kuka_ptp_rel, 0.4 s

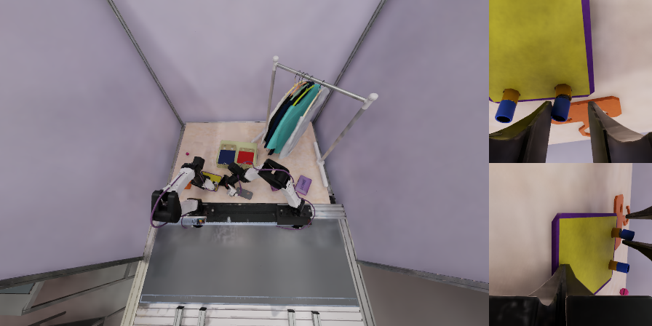R joints 59 126 67 16 -49 -107, 173 189 19, -41 80 -44, 11 52 85, 0. L joints -6 69 37 -57 -4 106, 181 333 47, 2 6 -100, -93 38 1, 35. Camera -164 -15 962, 47 3 -88, 1 -100 -3

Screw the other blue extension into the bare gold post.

R: PTP_REL {A1 0.04, A2 0.08, A3 0.13, A4 -0.02, A5 0.02, A6 0.04}
L: PTP_REL {A1 -0.02, A2 -0.06, A3 -0.03, A4 0.35, A5 0.20, A6 0.29}
L: GRIP(36.0)
